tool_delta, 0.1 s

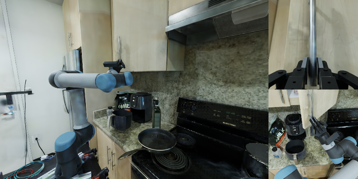R -114 -89 845, 19 -59 78, 97 1 -23, 12. Camera 568, 0 15 99, 100 1 0

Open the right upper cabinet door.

R550529428517498512488
